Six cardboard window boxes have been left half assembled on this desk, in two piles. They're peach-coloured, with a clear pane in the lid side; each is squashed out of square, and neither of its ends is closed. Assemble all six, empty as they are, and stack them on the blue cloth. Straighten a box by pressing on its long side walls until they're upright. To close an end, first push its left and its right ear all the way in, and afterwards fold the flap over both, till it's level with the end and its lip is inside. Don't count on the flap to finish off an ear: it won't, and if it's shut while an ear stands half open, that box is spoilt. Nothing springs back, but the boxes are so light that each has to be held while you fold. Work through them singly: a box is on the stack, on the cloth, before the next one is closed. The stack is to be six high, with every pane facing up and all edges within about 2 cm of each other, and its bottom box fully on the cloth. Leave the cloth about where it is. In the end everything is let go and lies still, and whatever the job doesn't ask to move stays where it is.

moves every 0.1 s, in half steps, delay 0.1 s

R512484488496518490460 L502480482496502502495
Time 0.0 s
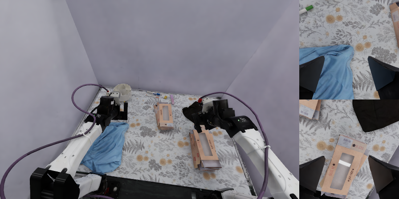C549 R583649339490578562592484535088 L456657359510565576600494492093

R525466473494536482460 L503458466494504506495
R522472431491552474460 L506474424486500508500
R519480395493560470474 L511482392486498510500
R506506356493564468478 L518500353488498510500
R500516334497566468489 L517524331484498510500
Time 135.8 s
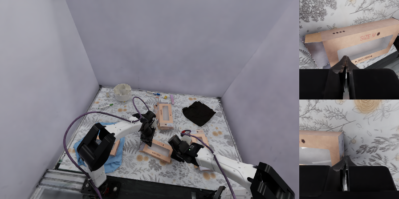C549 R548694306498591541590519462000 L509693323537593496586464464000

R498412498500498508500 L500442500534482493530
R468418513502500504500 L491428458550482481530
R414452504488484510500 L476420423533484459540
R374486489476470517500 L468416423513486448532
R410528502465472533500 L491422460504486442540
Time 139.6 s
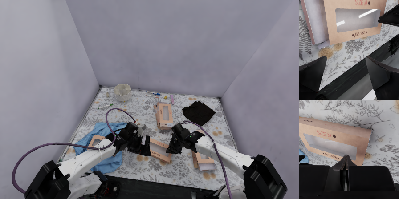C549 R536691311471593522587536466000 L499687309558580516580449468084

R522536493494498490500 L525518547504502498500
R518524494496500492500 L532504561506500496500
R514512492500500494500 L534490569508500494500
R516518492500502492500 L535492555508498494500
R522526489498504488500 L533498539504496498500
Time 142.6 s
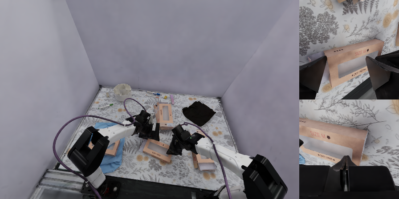C549 R536692311471593523587535466000 L513691333554582519583453470084

R522524491496502488500 L509504470498506498500
R522524491496502488500 L469500467494504504500
R522524491496502488500 L433496464492502510500
R522524491496502488500 L411472476507500532500
R522524491496502488500 L404450497523498551500
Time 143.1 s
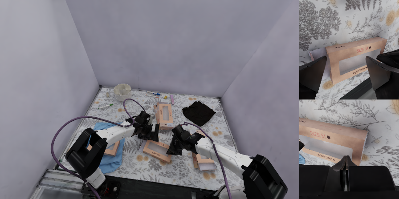C549 R536692311471593523587535466000 L508689331551584519584456470084

R522524491496502488500 L402456505532498569488
R522524491496502488500 L398464513536496579488
R522524491496502488500 L422494500528498579485
R522524491496502488500 L444518492520498575493
R522524491496502488500 L470534487511502556495
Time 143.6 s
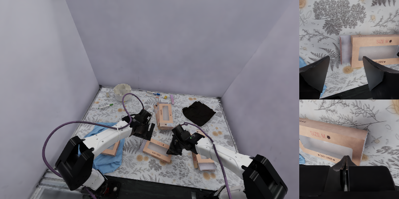C549 R536692311471593523587535466000 L496681332518592536593496464067

R522524491496502488500 L480548487503502540500
R522524491496502488500 L478540491499500524500
R522524491496502488500 L478528495500498516500
R522524491496502488500 L480520493498498512500
R522524491496502488500 L482520492498498512500
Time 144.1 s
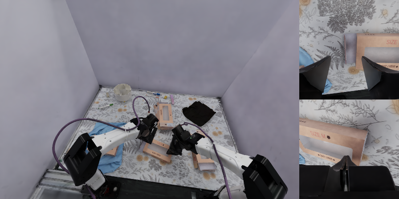C549 R536692311471593523587535466000 L496685331507592538592508462067

R522524491496502488500 L482520490498498510500
R522524491496502488500 L484520490498498510500
R522524491496502488500 L484520490498498510500
R522524491496502488500 L490514492498498508500
R522524491496502488500 L494508494
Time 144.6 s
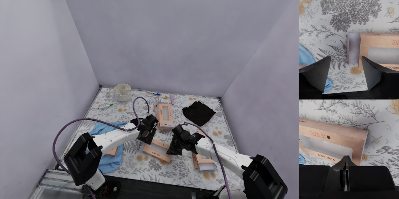C549 R536692311471593523587535466000 L494686331503593538592512463067

R522524491496502488500 L498504496
R522524491496502488500 L498502496
R522524491496502488500
R522524491496502488500
R522524491496502488500
R522524491496502488500
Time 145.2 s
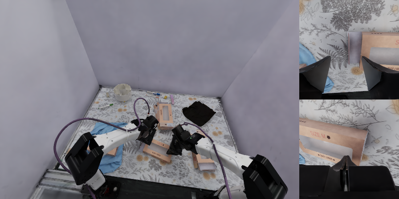C549 R536692311471593523587535466000 L494687331502593538592513463067

R522524491496502488500
R524524487496502488500 L498502504502500502480
R526524483496502488500 L494506506504502506480
R526524483494502488500 L494518506504502508478
R526524483494502486500 L496532504504502508491
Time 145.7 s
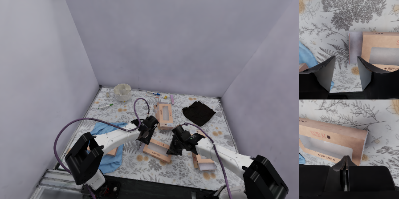C549 R536692311471592524587536467000 L493688330500593538592515463045

R524524485494502486500 L500538504504500504494
R524522485494502486500 L504536508
R524522485494502486500 L510530512506500498500
R524524485494502486500 L516524516506500496500
R524524485492502486500 L516524514506500496495
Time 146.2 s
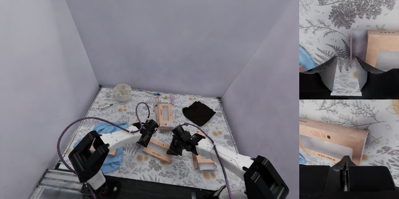C549 R536692311471593525587536467000 L492695329496593537591518462039

R524524485492502486500 L512522512506500496495
R524524485492502488500 L510516512508498498480
R524524485492502488500 L512510512508498500483
R524524485492502488500 L516504514508500502471
R524524485492502488500 L514500516508500504481
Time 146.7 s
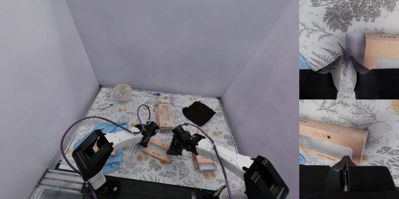C549 R536692311471593525587536467000 L493698328496592538591520463006

R524524485492502486500 L512496516508498504490
R524524485492502488500 L508492516506498506500
R524524485492502488500 L508486514506498508500
R524524485492502488500 L508480512504500508500
R524524485492502488500 L514474512504500508499
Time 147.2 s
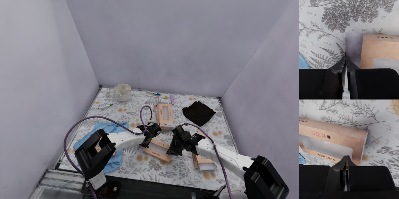C549 R536692311471592525587536467000 L493698328492591540590524463002

R524524485492502488500 L518468510506500506499
R524522485492502488500 L524468507506500504499
R524524485492502488500 L528470505
R524522485492502488500 L532476503502502498514
R524522485492502488500 L536480501502502496508
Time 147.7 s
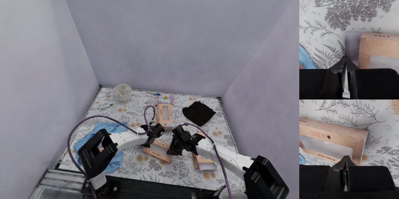C549 R536692311471593525587536467000 L495695328486590541588530464007

R524524485492502488500 L544472493494506486507
R524524485492502488500 L544462487487506478500
R524522485492502488500 L548442491481510460500
R524522485492502488500 L550422495479512447500
R524522485492502488500 L524432509482504436491
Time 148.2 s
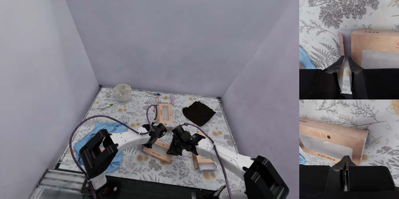C549 R536692311471593525587536467000 L498693326493593535589522460009

R524524485492502488500 L497446526488494434491
R524524485492502488500 L495466524495496452500
R524522485494502488500 L500486512497500470500
R524522485494502488500 L524488505501508480500
R522522485494502488500 L530486505504510484500
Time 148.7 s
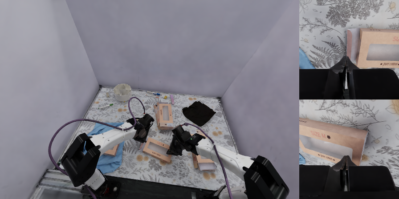C549 R536692311471593525587536467000 L494688328512595530594498467000

R524522485494502488500 L524484505504510486500
R524522485494502488500 L520484507504508488500
R524522485494500488500 L518484508504506490500
R522522485494500488500 L512486508504504492500
R524522485492500488500 L506486506504502494500
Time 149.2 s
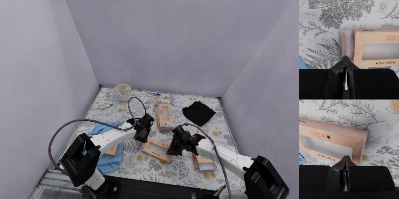C549 R536692311471592525587536466000 L497688329518594529593494463000

R524522485494500488500 L504490506
R522522485494500488500 L502494504
R522522485494500488500
R524522485492500488500
R524522485494500488500
R522522485494500488500 L500498500489504474530
R522522485492500488500 L502494500479510449530
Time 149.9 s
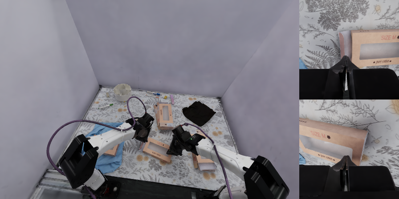C549 R536692311471592525587536466000 L498686329524593528592488462016

R524522485492500488500 L492496504474506437540
R524522485494500488500 L488500502474502435532
R522522485494500488500 L508508494479500447540
R522522485494500488500 L522514487479498455536
R524522485494500488500 L540516481485502468521
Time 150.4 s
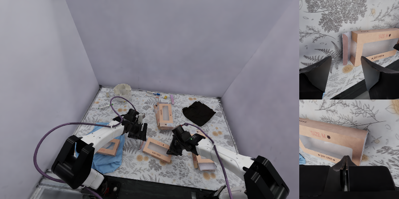C549 R536692311471592525587536466000 L494688331549585519586458470076

R524522485494500488500 L547522475487506476508
R524522485492500488500 L537534477490504488500
R524522485492500488500 L525548479490502494500
R522522485494500488500 L516550482490500498500
R522522485494500488500 L508548486492498500500
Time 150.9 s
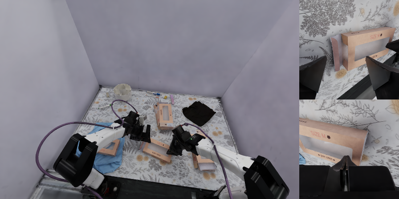C549 R536692311471592525587536466000 L499692329556581517581451469084

R522522485494500488500 L506530490494500498500
R522522485492500488500 L506514494498500496500
R524522485492500488500 L502510494
R524522485494500488500 L502512492
R522522485494500488500 L500512488494500498500
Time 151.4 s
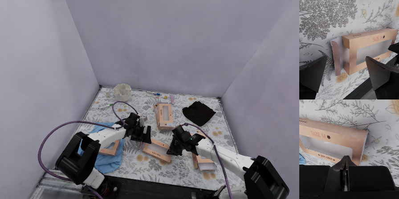C549 R536692311471592525587536466000 L500693329557580518581450468084

R522522485494500488500 L500512488494500498500
R524522485494500488500 L500512486492500498500
R522522485494500488500 L500512486492500498500
R524522485492500488500 L502510488494500498500
R524522485492500488500 L502508492
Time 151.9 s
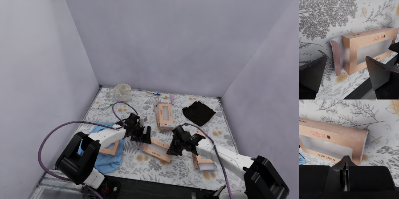C549 R536692311471592525587536466000 L500694328557580517580449468084

R522522485494500488500 L502506496
R522522485494500488500
R522522485494500488500
R524522485492500488500
R524522485492500488500
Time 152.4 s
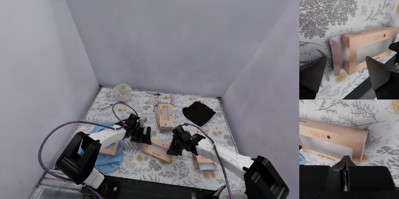C549 R536692311471592525587536466000 L501695328558580516580449469084

R522522485494500488500
R522522485494500488500
R524522485492500488500
R522522485492500488500 L502504498500498504500
R522522485494500488500 L506510496500494506500
R522522485494500488500 L512506496502494506500
R522522485494500488500 L514502498502496506500
R524522485494500488500 L510490502502496506500
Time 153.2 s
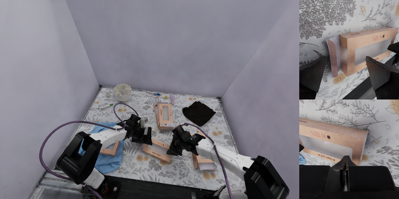C549 R536692311471592525587536466000 L503695327557580516580449470084

R524522485492500488500 L508476506502496506500
R522522485494500488500 L508470508504496506500
R522522485494500488500 L512464508504496504500
R522522485494500488500 L514462510506496502500
R524522485492500488500 L514460510508494502500
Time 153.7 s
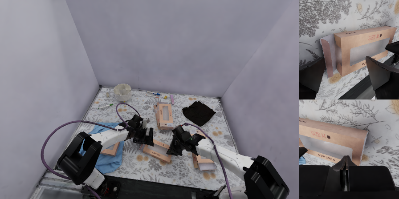C549 R536692311471592525587536466000 L505694325556582514581449471084

R524522485492500488500 L520458507508494502500
R522522485494500488500 L524456507510496500500
R522522485494500488500 L532456511510496498500
R524522485492500488500 L536458515512494498500
R524522485492500488500 L540464515512496498500
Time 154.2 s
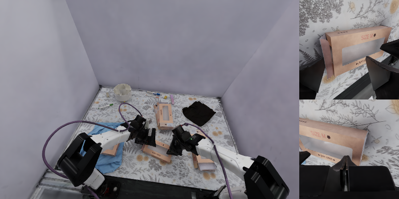C549 R536692311471592525587536466000 L509692323555582515582450471084

R524522485494500488500 L542470515514498496500
R522522485494500488500 L534472513512504494500
R522522485492500488500 L530474509512510492500
R526524481492500486500 L496478504504512492480
R527524477490500484500 L462484499498512492480
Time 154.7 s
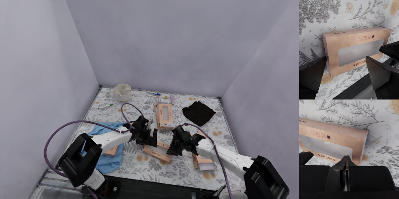C549 R536692311471592525587536466000 L508692324553584516583453470073

R504482514498500496500 L448472513500508490463
R481442551508500508500 L447460521502508488476
R523444533528510509500 L447458529508506494462
R560448514550520513500 L453460531512506498477
R582448490567524522500 L437496546519492520464
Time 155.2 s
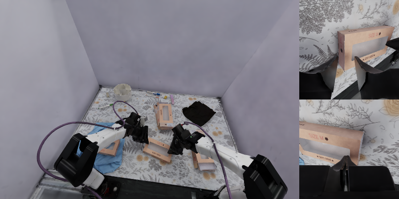C549 R541691310474592529587535464000 L499691328556582514581449472021

R588444484573524526500 L418526564525476539479
R531456521559516528500 L459524535547482553488
R485474546543508525500 L504518500564492558500
R454484561529502521500 L529518477551504545500
R444492558523500519500 L532510489535504525500
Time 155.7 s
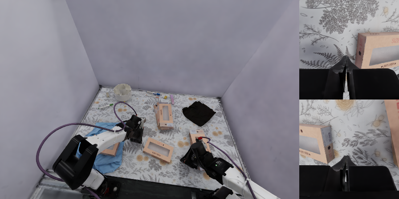C549 R557696302479585549583542464000 L498697324536589529589477461000

R437490550523498521500 L503502528522490509500
R425484552523496523500 L491502530514486506500
R433476550521496523500 L489502520510490506500
R449476539517498520500 L490498516508492506500
R500500500500500500500 L500500500500500500500
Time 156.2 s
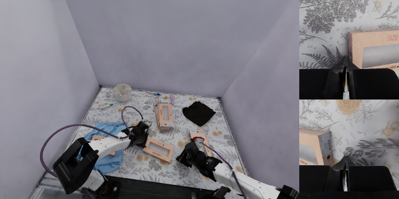C549 R553700305477583551583544465000 L499697327533587536591481462000

R500500500 L500500500
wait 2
R480486513506498510500 L496498506504498502500
R459472527513496520500 L490496512508494506500
R461474527510498518500 L490496512508494506500
R463474525510498518500 L492496510508496504500
R465474521510496516500 L492496510506496504500
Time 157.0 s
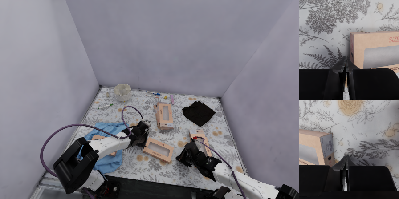C549 R552699306477582552582545466000 L498697327532587537591483463000

R466474519510496516500 L494496508506496502500
R466474519510496516500 L494494508504496502500
R466474519508496516500 L496494508504498502500
R468476519508496516500 L496494506
R472476517508496514500 L498494504
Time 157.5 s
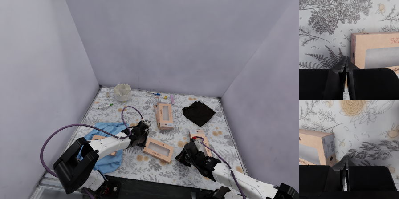C549 R551699306475581553582547467000 L498697328531587538592484463000

R476476515508498512500 L498494504
R482478512506498510500 L500494502
R486482510504498508500 L500494502
R492484508 L502494502
R496486508 L502496500
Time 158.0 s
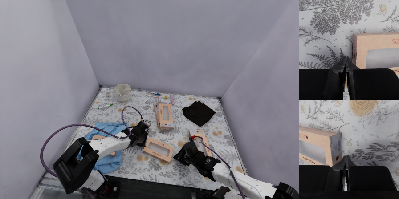C549 R548698307471579554580551469000 L497697328530587539592485463000

R498488508 L502496500
R498490508 L502496500
R498490508
R500494506
R502496504
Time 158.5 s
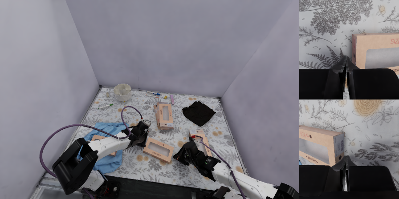C549 R547696308469578555580552470000 L498697328530587539592484463000

hold
R504502500
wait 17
R500502500
hold
hold
hold
hold
hold
hold
hold
R496502510502504496500 L522492503502500496500
R494502518506508494500 L542482507504500492500
R485494524508506500500 L552480505502502488500
R473480529512504506500 L550486499498502486500
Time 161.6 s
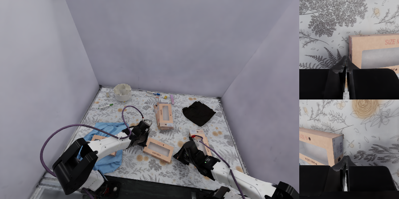C549 R548698308473579554581549468000 L502693329534585541590483461000

R463466531512502514500 L536498495496502486500
R459460529512502518500 L534500491494502486500
R453456529513500520500 L536498489494504484500
R451452529515500522500 L540498487492504482500
R451444529515500524500 L531494479490506486500
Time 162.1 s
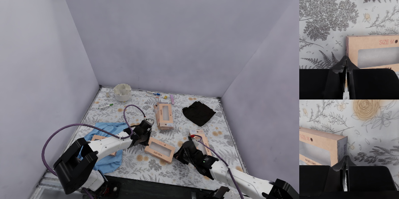C549 R548698309473579555581549469000 L503693329534584541590482461000

R453436527515502524500 L525488473488506488500
R447422527515500524500 L517474476488506486500
R443410528513500524500 L507458478488504486500
R437398528515500524500 L505444478490506482500
R435396524513500524500 L505434476489508480500
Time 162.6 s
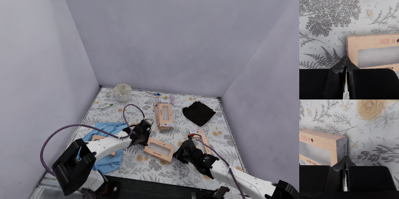C549 R545692310473579556581550470000 L499689328532586540591483463000

R435394520511500524500 L505430472489512480500
R433390520511502524500 L503428468488514482500
R419390522509502524500 L491426468490514482500
R407392525509502522500 L479426469490514482500
R383400525509500524500 L459436467490516482500
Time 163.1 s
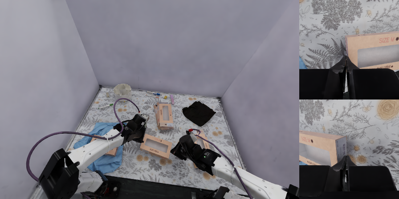C549 R539681312472578557582550471000 L493677328533585541591482464000

R367412526507500524500 L445446465490516482500
R351426522507498524500 L429474458486518482500
R340432520505498526500 L419494452484518482500
R332440520507500526500 L415506450483518480500
R328448521505500526500 L413518448481518480500
